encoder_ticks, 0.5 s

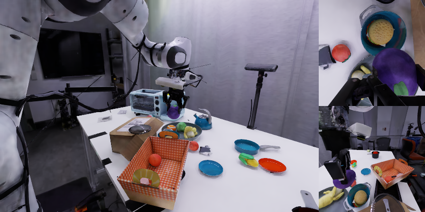R joints 2 20 13 -101 5 121 -8, 621 177 202, -4 15 -99, -33 93 15, 57. Camera 117 -400 446, 56 78 -27, 80 -59 -4
2066,2277,2193,901,2105,3424,1958,57

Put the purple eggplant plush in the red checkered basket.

2029,2079,2173,689,2131,3427,1880,17
